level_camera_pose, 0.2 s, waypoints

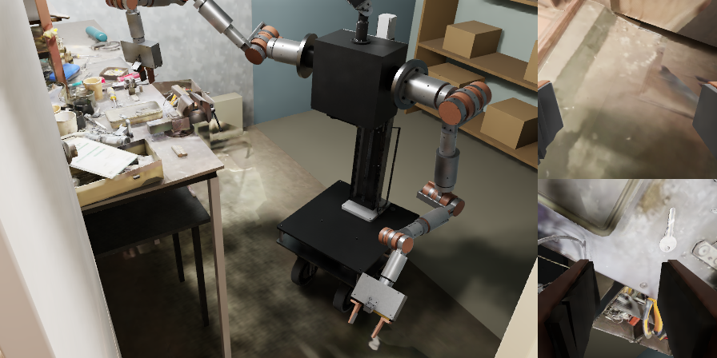R -454 666 1677, 4 99 9, -87 -1 50, 31. L 288 1174 947, -48 68 -56, -76 0 65, 72. Base. Head -40 35. Camera 788, 0 56 83, 100 0 0
R387666669504599509413499550031 L572793487452568444424500565072 B500500500 E500500

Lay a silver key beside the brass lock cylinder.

R379672675504600509412499548031 L572794487452568445424500565072
